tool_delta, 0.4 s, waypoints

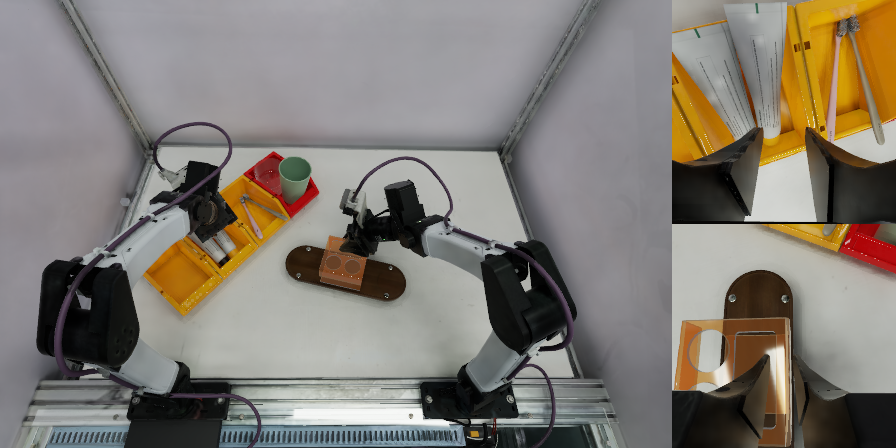R 41 763 452, -85 49 18, 24 5 97, 25. L -266 755 493, -18 82 54, 79 -21 58, 40. Camera 862, 2 83 55, 100 -3 0

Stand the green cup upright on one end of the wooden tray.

R578508441495505497501 L500500500500500500499
